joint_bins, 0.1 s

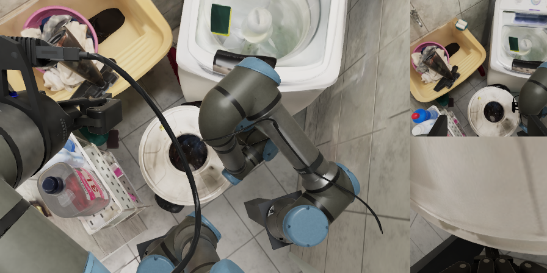R joints -63 -157 -136 0 106 -38, 237 -165 500, -44 10 -89, 77 -47 -43, 0. L joints -64 -78 -41 -130 71 42, 358 151 1530, 46 -16 -87, -34 -94 0, 87. Camera 184 20 1970, 15 -5 -99, -31 -95 0

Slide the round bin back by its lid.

129 128 129 127 128 129 0 128 128 128 128 128 128 253
